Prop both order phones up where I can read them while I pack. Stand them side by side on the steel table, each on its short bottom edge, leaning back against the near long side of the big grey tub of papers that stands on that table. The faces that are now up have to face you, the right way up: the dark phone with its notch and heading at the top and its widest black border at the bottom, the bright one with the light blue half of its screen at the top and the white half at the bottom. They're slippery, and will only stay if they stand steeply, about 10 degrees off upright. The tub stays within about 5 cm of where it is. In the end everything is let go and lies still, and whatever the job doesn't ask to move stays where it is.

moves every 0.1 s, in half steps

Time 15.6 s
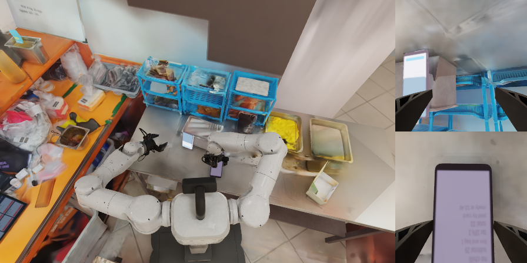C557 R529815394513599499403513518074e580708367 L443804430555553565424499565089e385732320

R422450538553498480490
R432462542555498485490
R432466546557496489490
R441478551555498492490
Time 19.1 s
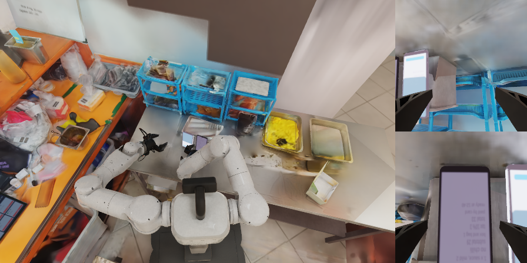C557 R504809419531550581407500536089e531714369 L443804430555553565424499565089e385732320

R485476429489478503500
R491478423486470504500
R499484442491480504500
R501492462495492501500
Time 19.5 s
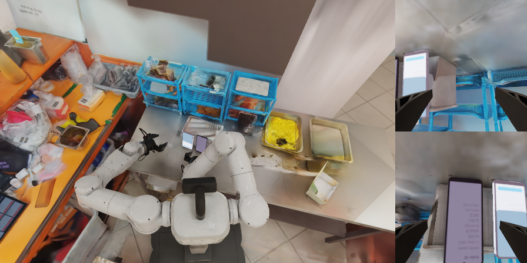C557 R503805406518557580402500522089e536707369 L443804430555553565424499565089e385732320

R499498481
R498500492
hold
hold
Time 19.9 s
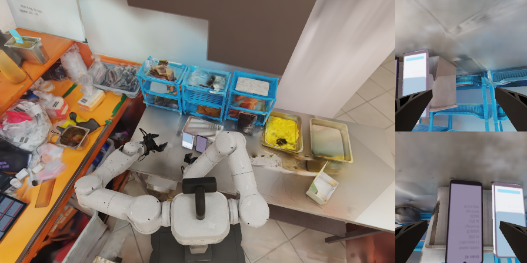C557 R503805405518557580402501521089e536707369 L443804430555553565424499565089e385732320

hold
hold
hold
hold
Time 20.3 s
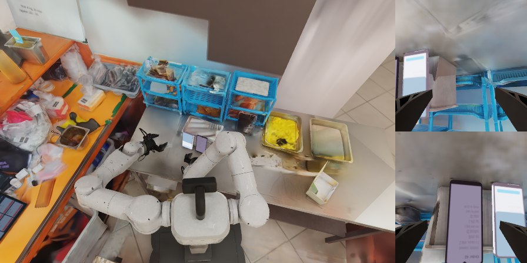C557 R503805404517557580402500521089e536707369 L443804430555553565424499565089e385732320

hold
hold
hold
hold
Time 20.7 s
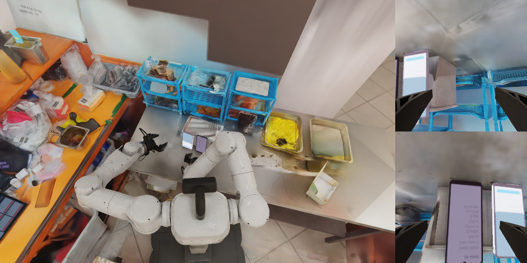C557 R503805404517557580402500521089e536707369 L443804430555553565424499565089e385732320

hold
hold
hold
hold
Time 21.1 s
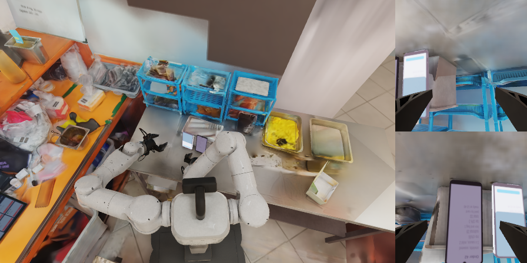C557 R503805404517557580402500521089e536707369 L443804430555553565424499565089e385732320

done
